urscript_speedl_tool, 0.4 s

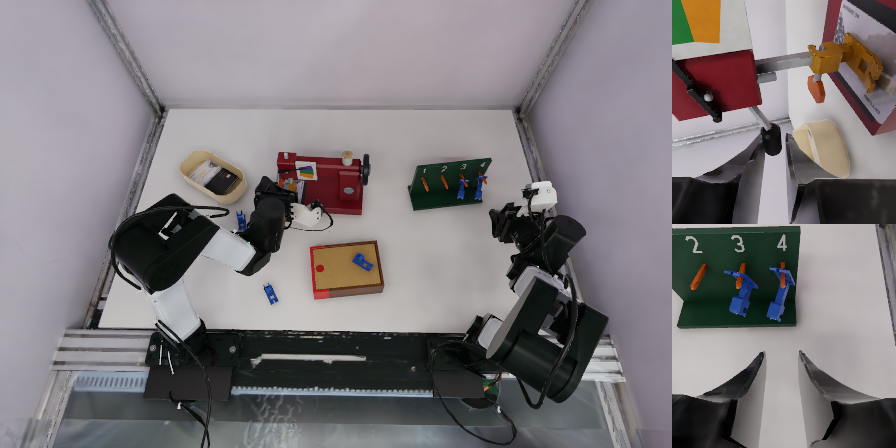R 379 759 444, -11 25 96, 99 0 12, 24. L -179 767 534, 8 24 97, -6 97 -24, 15. Camera 874, -1 88 48, 100 1 0

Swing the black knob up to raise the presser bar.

speedl(in_tool([0.000, 0.000, 0.000, 0.00, 0.00, 0.00]), a=5) # right
rq_move(182) # right
speedl(in_tool([-0.003, -0.035, -0.004, 0.00, -0.01, 0.00]), a=5) # left
rq_move(213) # left
